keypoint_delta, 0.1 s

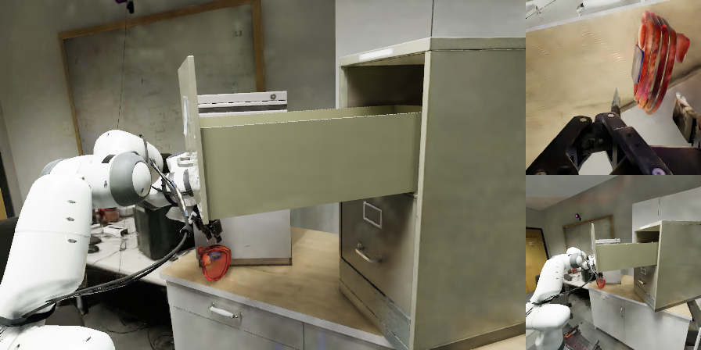R -203 513 1181, 26 95 16, -71 8 69, 54. Camera 680, -1 23 97, 100 5 0

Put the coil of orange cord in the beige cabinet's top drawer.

R490501499490505506496499501
